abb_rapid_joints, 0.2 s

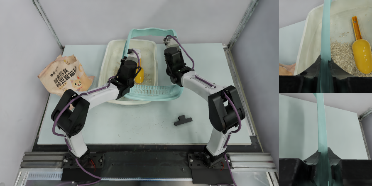R joints 27 104 75 4 39 -9, 491 -179 195, 91 -24 -32, -10 -91 41, 9. L joints -37 103 66 18 -41 11, 458 112 183, 96 11 -24, 0 -92 -39, 10. Camera -174 5 949, 51 3 -86, 1 -100 -3
T_ROB_R: MoveAbsJ [26.5,103.6,75.1,3.8,39.1,-9.3], vmax, fine, tool0;
T_ROB_R: g_MoveTo 9.0;
T_ROB_L: MoveAbsJ [-36.8,103.1,65.9,17.8,-41.3,11.1], vmax, fine, tool0;
T_ROB_L: g_MoveTo 9.8;

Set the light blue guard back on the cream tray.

T_ROB_R: MoveAbsJ [31.0,108.1,83.0,-0.2,42.9,-4.8], vmax, fine, tool0;
T_ROB_R: g_MoveTo 0.0;
T_ROB_L: MoveAbsJ [-31.3,98.6,61.5,22.1,-35.8,13.5], vmax, fine, tool0;
T_ROB_L: g_MoveTo 0.0;
